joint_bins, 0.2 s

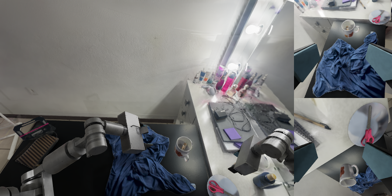R joints 111 -66 60 102 34 -103 -16, 319 -436 127, 6 6 -100, -77 63 -1, 81. L joints -108 -101 154 -103 -10 79 10, 399 -9 239, 28 -59 -76, -96 -23 -18, 82. Torso joints 145. Base. Camera 78 -1 821, 69 -2 -72, -1 -100 1

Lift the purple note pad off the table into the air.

147 127 129 91 130 145 140 255 128 128 128 128 128 128 128 255 128 128 128 128
